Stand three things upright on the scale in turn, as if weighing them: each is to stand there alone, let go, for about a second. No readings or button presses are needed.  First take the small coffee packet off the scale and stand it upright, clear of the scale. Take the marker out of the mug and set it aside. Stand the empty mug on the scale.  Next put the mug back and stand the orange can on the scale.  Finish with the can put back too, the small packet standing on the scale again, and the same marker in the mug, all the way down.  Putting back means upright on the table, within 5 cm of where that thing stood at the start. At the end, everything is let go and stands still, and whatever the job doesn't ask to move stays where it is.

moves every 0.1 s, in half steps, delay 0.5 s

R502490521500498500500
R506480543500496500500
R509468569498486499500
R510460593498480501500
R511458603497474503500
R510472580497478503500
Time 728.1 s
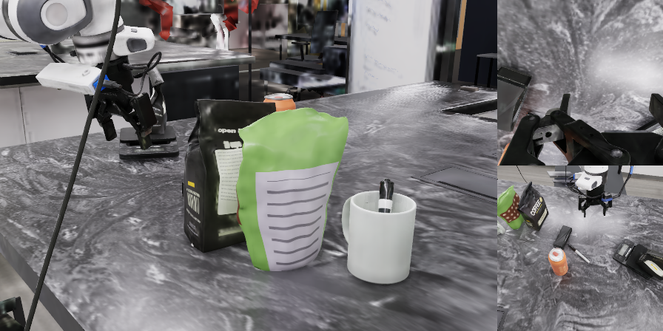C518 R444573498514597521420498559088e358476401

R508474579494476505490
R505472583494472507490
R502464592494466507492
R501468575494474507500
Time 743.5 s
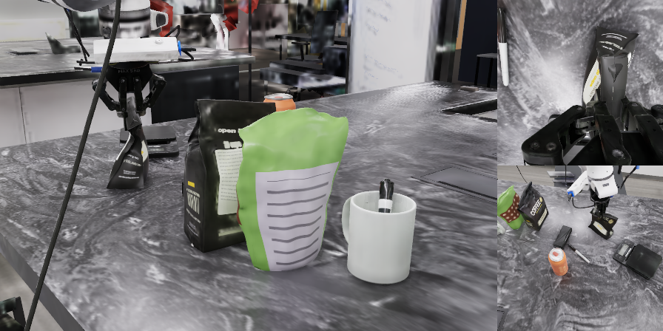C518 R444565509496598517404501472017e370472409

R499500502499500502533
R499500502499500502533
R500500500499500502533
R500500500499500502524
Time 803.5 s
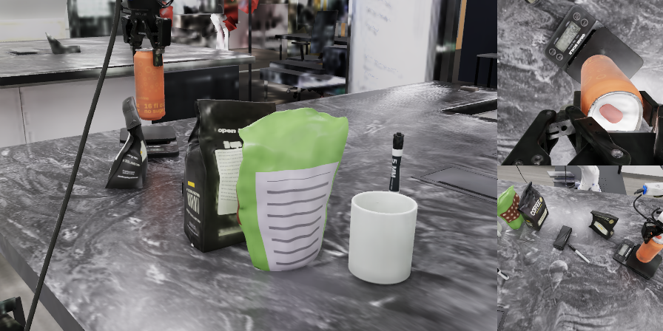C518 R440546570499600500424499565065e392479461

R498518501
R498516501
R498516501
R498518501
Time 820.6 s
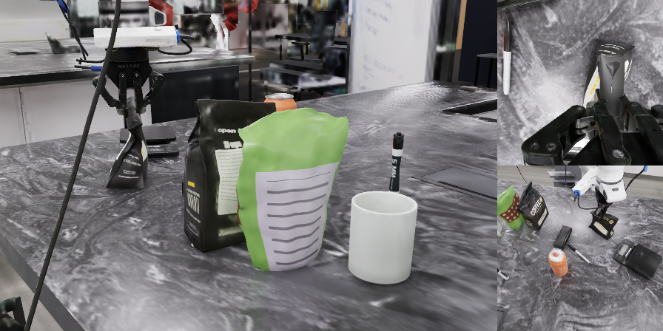C518 R444564508500600501404500471018e373471415

R496472591495506509490
R498478591495506509490
R497478595496506507490
R494474605498506508490
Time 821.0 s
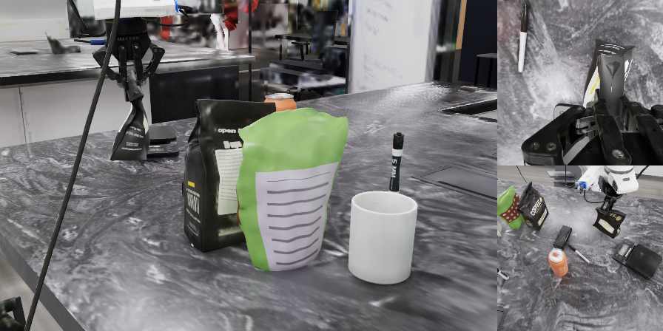C518 R444550518503600502405504469018e374470418

R493476588498506508490
R492482591498506508490
R493484594498506508490
R492486598498506508490
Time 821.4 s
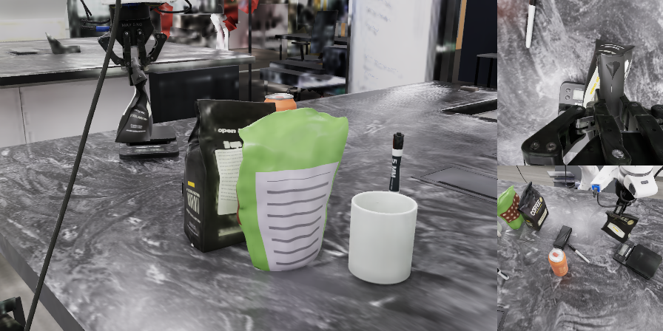C518 R444547532503600501405503468018e379470428

R491492606498506508490
R492498610498506508490
R493500594498506508490
R493508594497506510490
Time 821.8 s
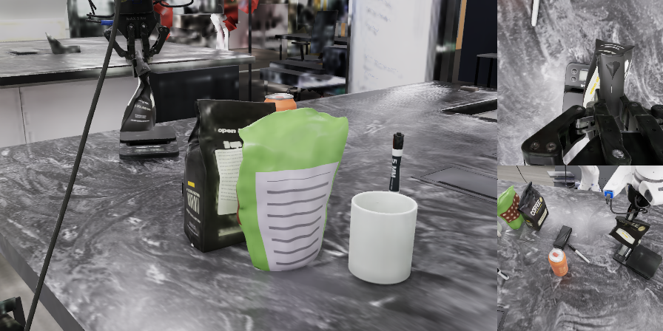C518 R443545542503600501405504468018e383471437

R494512592498506508490
R493508573498506508490
R493516567498506508490
R493520558498506508490
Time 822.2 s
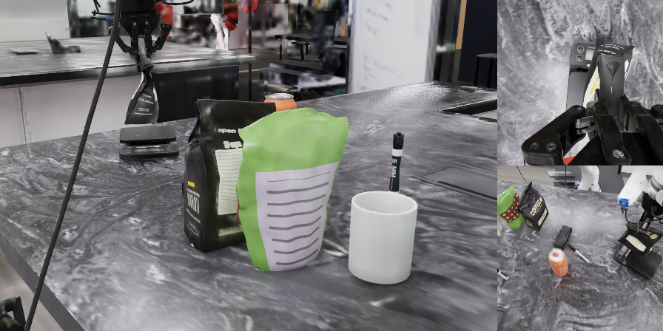C518 R443545557504600501405504468018e387473448

R493518550500506508490
R492522539500506508490
R493524529500506506490
R493524523500506506490
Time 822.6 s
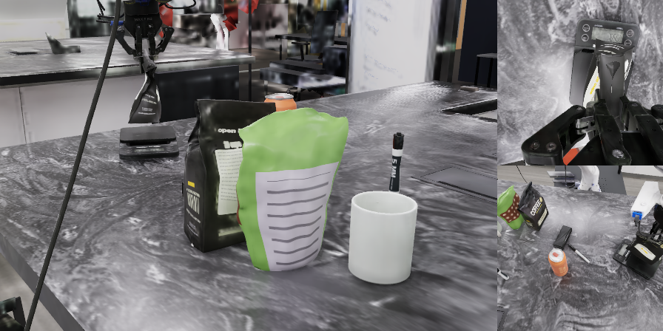C518 R442548567503600500405503468018e391477456

R494520521502506507490
R496516522503506505490
R496514522505506506490
R494514519505506506490
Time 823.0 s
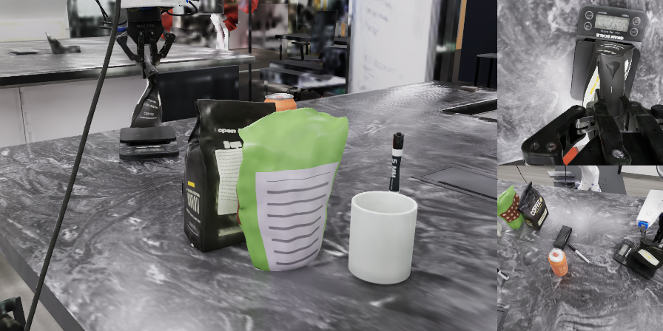C518 R442552570502600499405502468018e392479460

R495516517505506506490
R494516515505506506490
R494514515505506506490
R492510512505506506490
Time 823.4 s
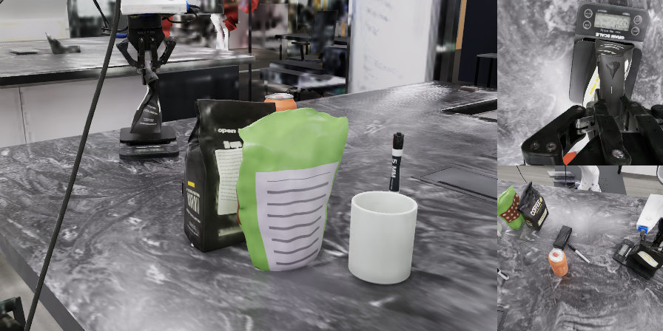C518 R442555571502600498405501468018e393480462

R492506512505506504490
R493504510505506506490
R493504510505506506490
R493504510503506505490
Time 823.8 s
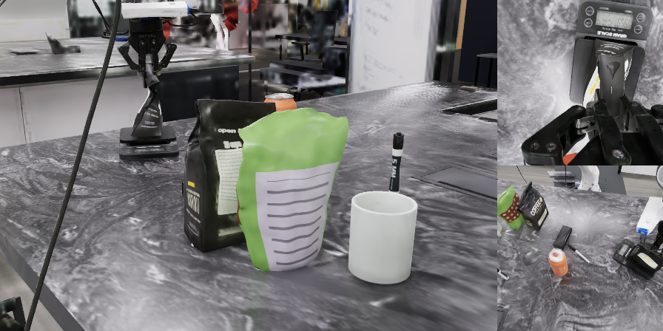C518 R442557572502600498405501468018e393480463

R493504508503506503490
R496502505
R499502504
hold
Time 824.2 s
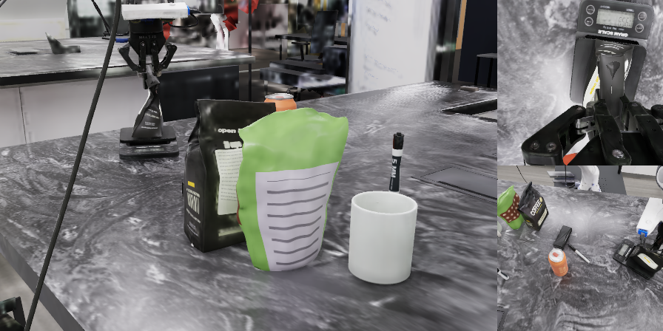C518 R442557572501600499405501468018e393480463

hold
hold
hold
R502500499500500500533
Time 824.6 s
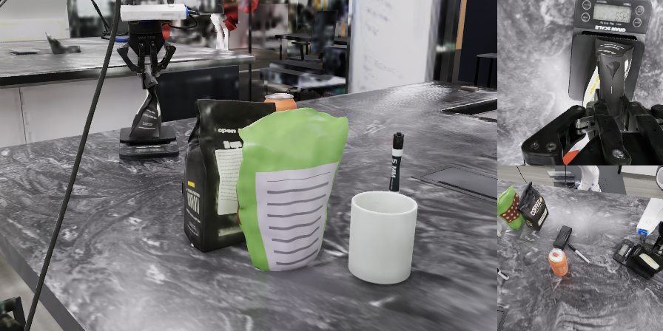C518 R441557573500600500405500470018e393480463

R502500499500500500533
R501500498500500500533
R500500500500500500524
R498476499500500500516
R498452499500500500507
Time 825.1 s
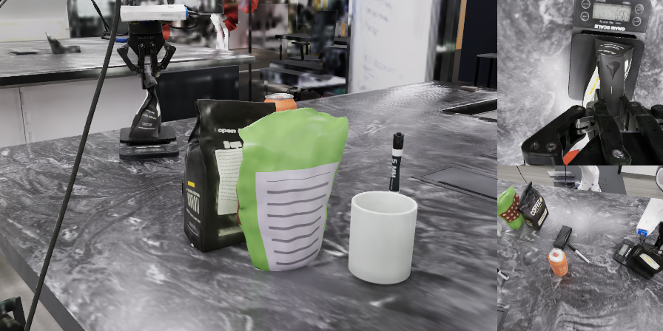C518 R441557573500600500404500471018e393480463

R519416487
R536388469499502502500
R557398450499508502500
R570418439499510502500
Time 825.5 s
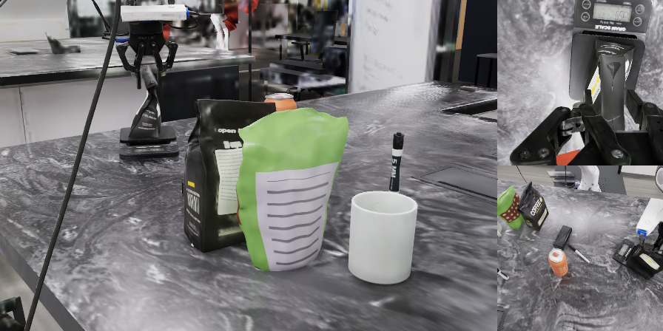C518 R442557573500600500404500471050e393480463

R574444434499510502500
R554466445499506502500
R551476446499508502500
R553480443499510502500
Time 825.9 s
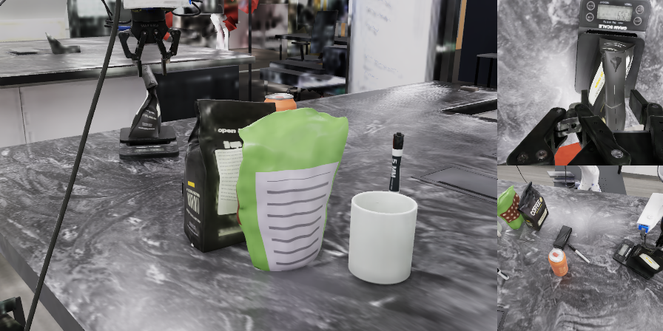C518 R446546572501600503404502473050e394480462

R561480435501512502500
R549482441501510502500
R551484440502510501500
R552486438504512501500
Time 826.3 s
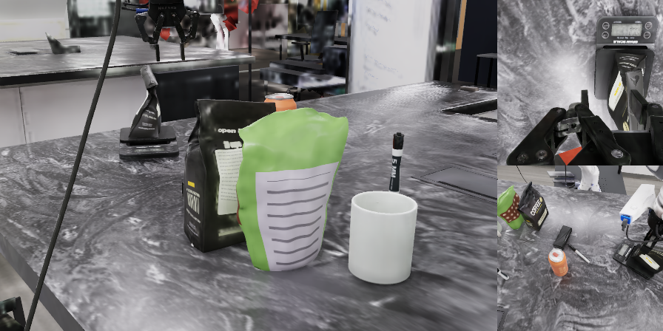C518 R457540566502600505402503481050e396479458

R559486434504514499500
R548488445504510499500
R553490443506512500500
R553492443506514500500
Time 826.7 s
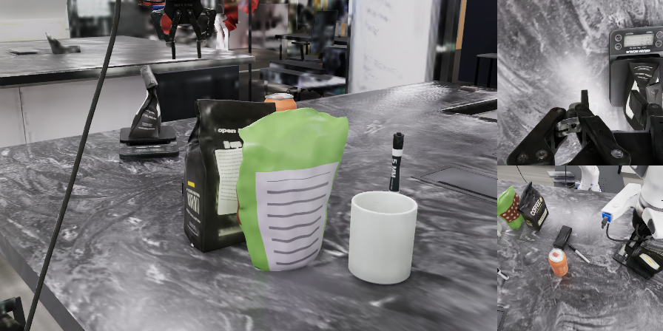C518 R467539559502600506401503489050e397478456

R563494435506516500500
R549494446506512500500
R549494446506514500494
R552496445507516498494
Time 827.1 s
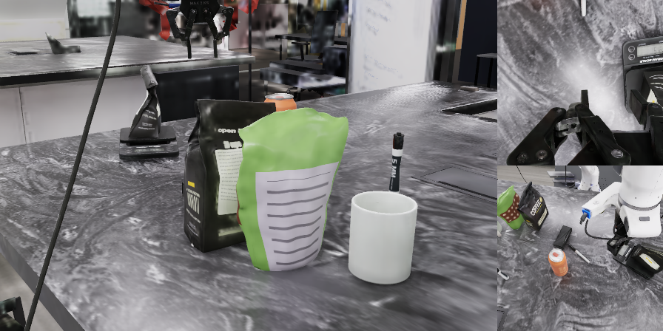C518 R478538551503600507400503498050e398477453

R558496438507518498495
R545496447507516498500
R548496445506516500500
R550496444506518500500
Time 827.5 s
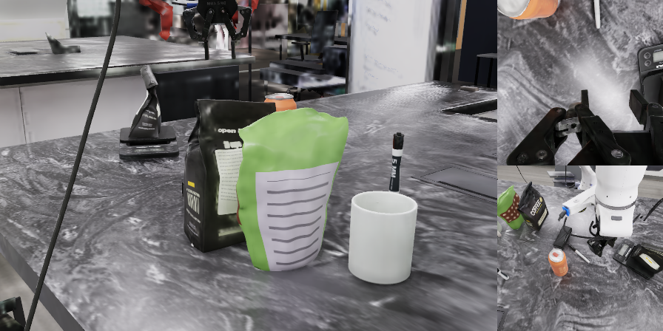C518 R486538544504599510400503506049e399477452

R558498438509522498500
R546498449507518498500
R547500447506518500500
R549500448506520500500
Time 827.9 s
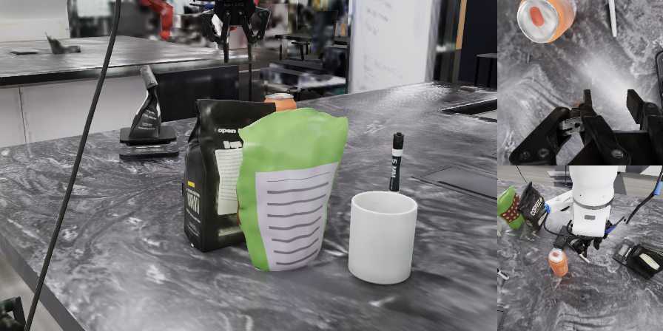C518 R497538536506599512401504516044e401477449

R559502442509522498500
R550502452506518500500
R552506451506518500500
R558506451506518500500
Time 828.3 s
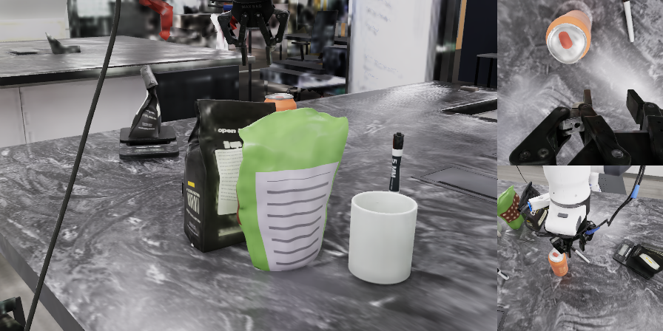C518 R505539529508599515403504524044e402477448

R568508447507522498500
R556508458504516499500
R559510457504518499500
R563508456504518499500
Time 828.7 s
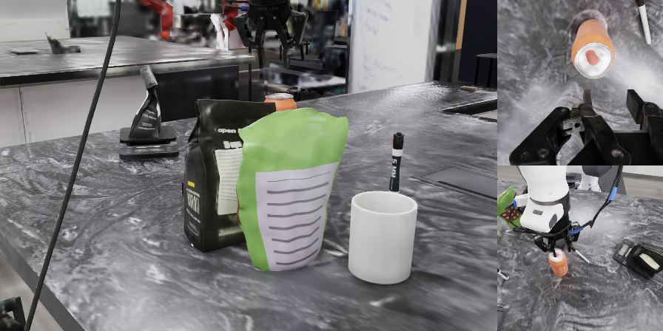C518 R513539521510598517406504534044e404477446

R575508451505520497500
R564504461505516497500
R568504460504516499500
R570504460504516499500
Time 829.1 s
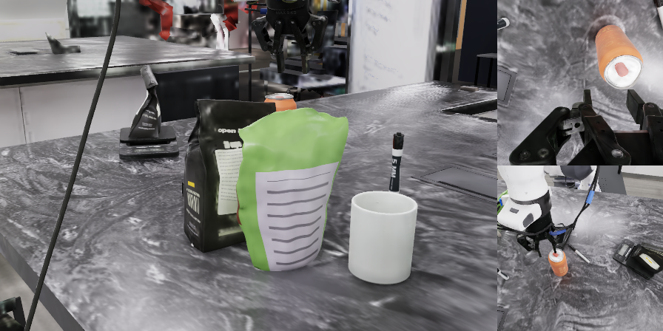C518 R522541513512597519410503543044e406477446

R581504453505518497500
R567504464502514499500
R570506462502514499500
R574508462502514499500
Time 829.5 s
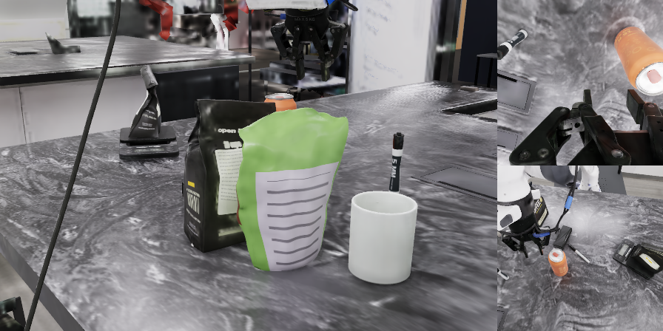C518 R530543505515597521414502552044e409479445

R577508460503514497500
R583514454503514497500
R585516452502514499500
R573514463501510498500
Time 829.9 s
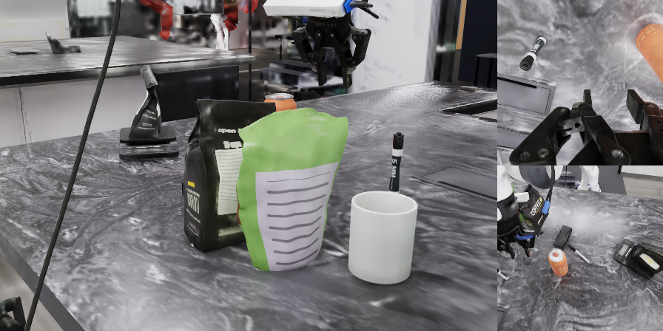C518 R539544498517596522419501559044e414481446

R573520463501506498500
R573526465
R568538468
R560546472
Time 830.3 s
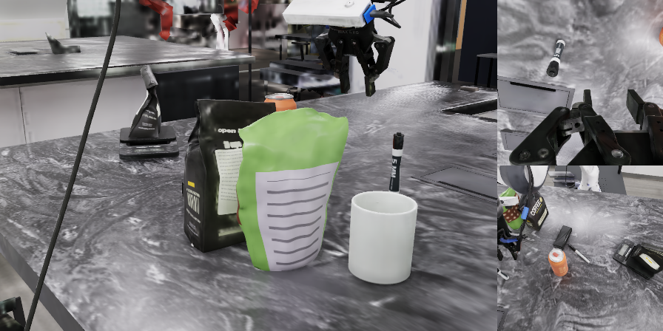C518 R549547491519595523424499565044e419484446

R544536484496496499500
R530534496497494497500
R519530506497494497500
R512528508499494498500
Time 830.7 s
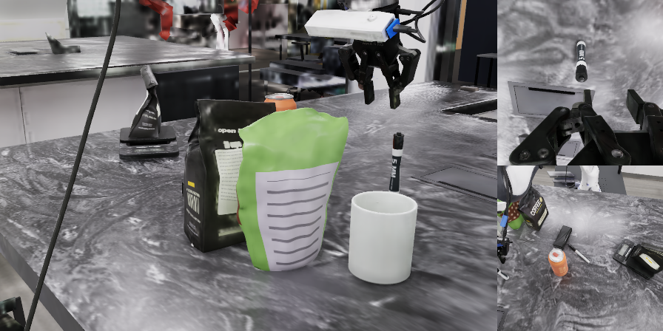C518 R558551484521595524428498569044e425488446

R506522508499492498500
R504520507499492498500
R500518506499492498500
R498516506499492498500
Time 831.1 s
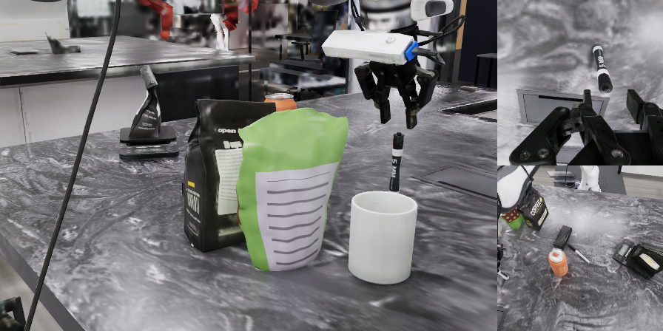C518 R563558481520595523429498570044e430492447

R498518506499494498500
R498518506499494498500
R498516506499494498500
R498510506499492498500
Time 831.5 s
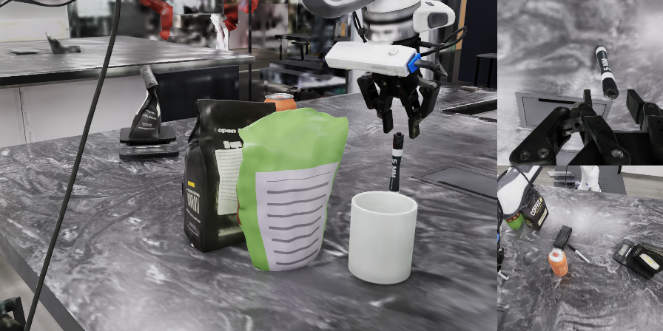C518 R564562481521595523429499570044e431493447

R498506508499492498500
R498500508499492498500
R496498507499492498500
R496498507498492499500
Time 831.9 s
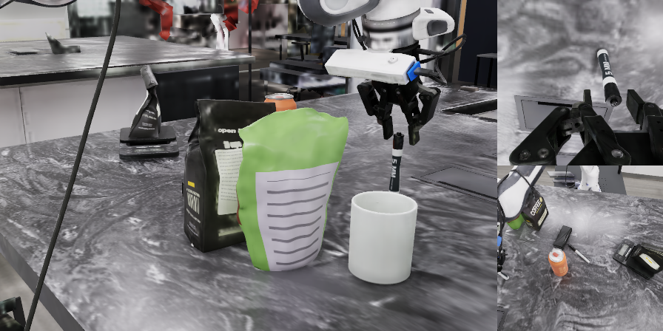C518 R564565481521595523429499570044e431494447

R496498505498492499500
R496498505
R496498505
hold
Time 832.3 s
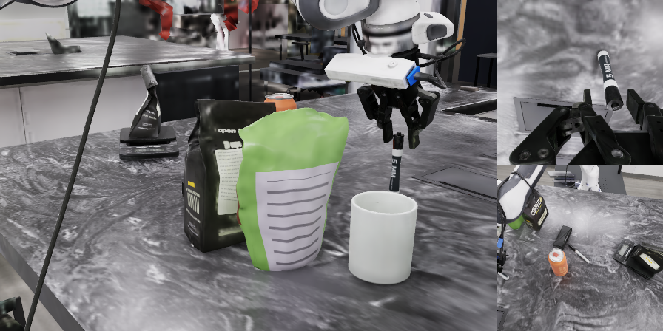C518 R564566481521595523428499570044e431494447

hold
hold
R499498496
R499498496
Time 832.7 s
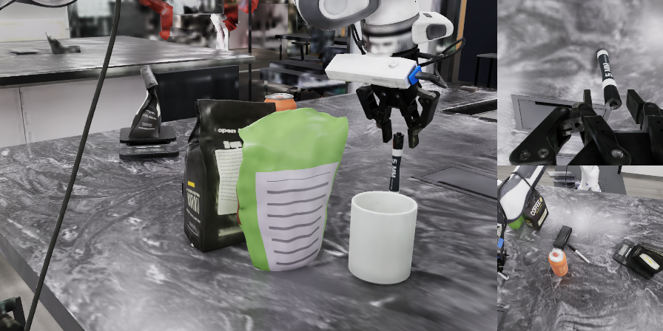C518 R564566482521595523427500568044e431494448

hold
hold
hold
hold
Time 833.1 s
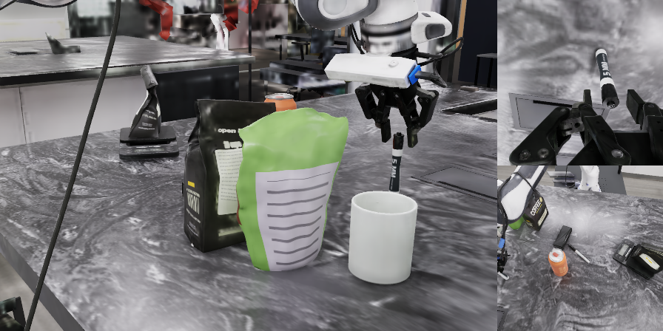C518 R564566482521595523426500567044e431494448

hold
hold
hold
hold
hold
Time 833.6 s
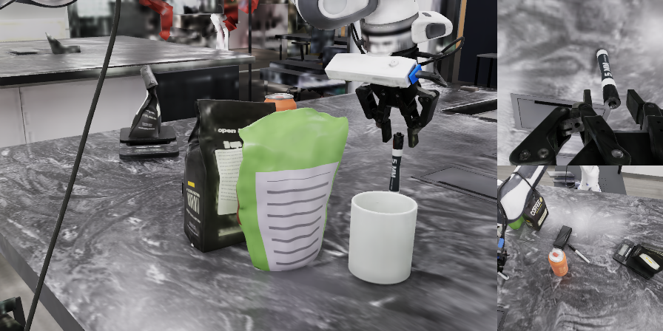C518 R563566482521595523426500568044e431494448

hold
hold
hold
R500502500500502500460
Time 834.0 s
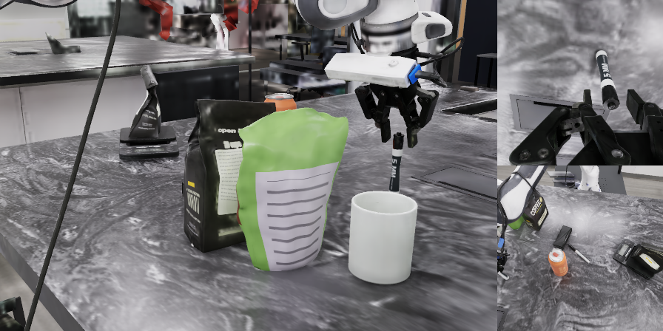C518 R563565482521595523426500567044e431494448

R500502500500502500460
R500502500500502500460
R500502500500502500467
R500502500500502500476
R500502500500502500482
R501476498500502500482
R501448496500502500482
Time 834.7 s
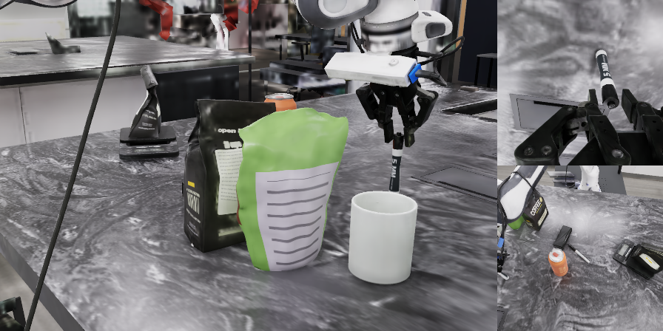C518 R563565482521595523426500567024e431494448

R491416466499512502490
R483390439498522506490
R471386402495532509490
R463390378492540512490
R463412378490540514490
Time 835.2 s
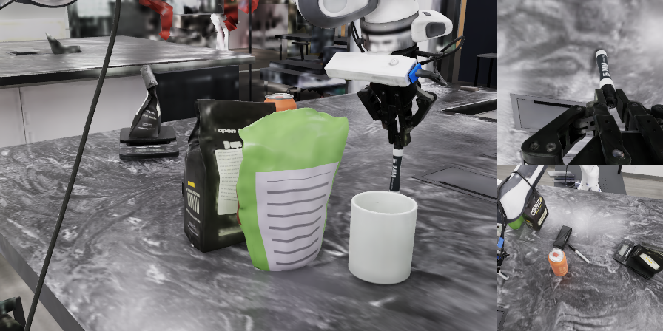C518 R564563482521595523427500568018e431493447

R465432387490540512490
R469448399490536512490
R478468427491528508490
R480472427493526508490
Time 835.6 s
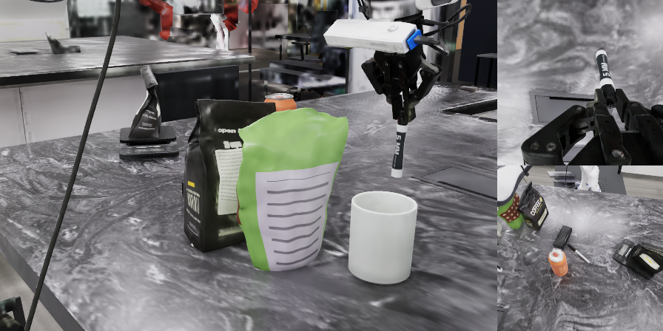C518 R561547470520596519438497578018e428490444

R480472421491528508490
R475466407491532510490
R479470423491526508490
R480470419491526508490
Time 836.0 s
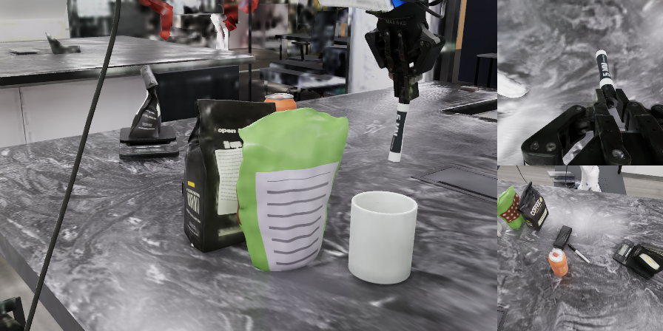C518 R557540456517598514452496588018e426487441

R481474415491526508490
R481476403491530510490
R484480420492524506490
R488488415492522506490
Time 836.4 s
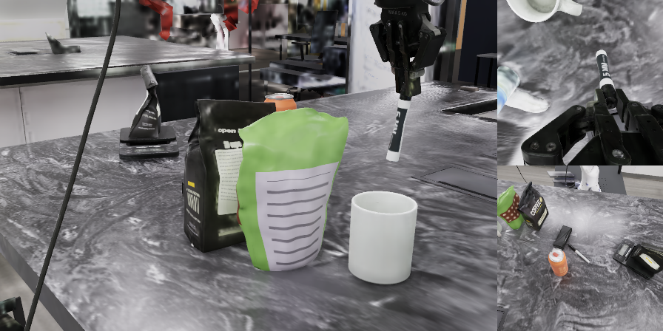C518 R555536445515598509464496593018e426487439

R489498411492522506490
R488502409491522508490
R488528413492518506490
R489552424493512504490
